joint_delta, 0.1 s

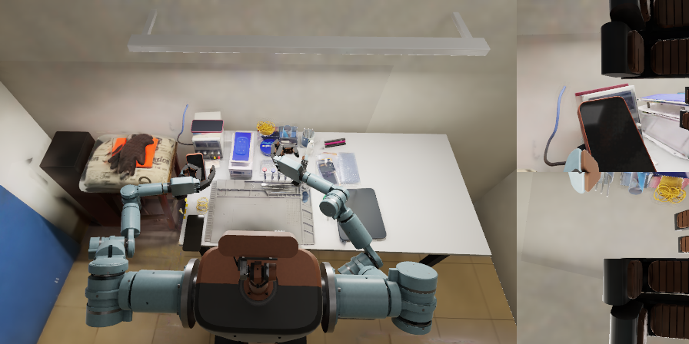R joints 133 -100 55 78 39 -37 62, 593 -129 240, 85 -52 1, -50 -82 -27, 100, tips -76 -56 119, -102 -167 115, -80 -183 111, -14 -81 61, 5 -92 52. L joints -119 -65 -90 43 -103 -93 21, 569 298 125, 99 16 -2, 16 -96 22, 106, tips -77 59 117, -99 175 111, -77 191 106, -12 82 61, 8 92 53. Camera -177 -11 1271, 54 2 -84, 3 -100 -1

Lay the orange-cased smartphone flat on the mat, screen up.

R500500500500500500500503t500500500i500500500m500501500r500500500l500500500 L505500501515500512505504t500501500i500499500m500499500l500500500
